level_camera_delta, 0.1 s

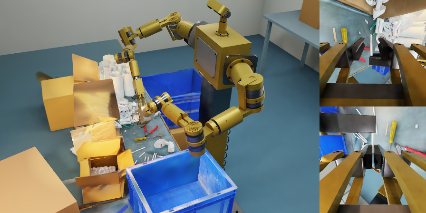R -86 1185 1620, 21 77 -60, -27 64 72, 4. L -123 1185 1591, -24 71 67, -24 -71 66, 31. Camera 1330, 0 56 83, 100 0 0

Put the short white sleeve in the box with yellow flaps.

R500500500500500500496 L499505505500501500499
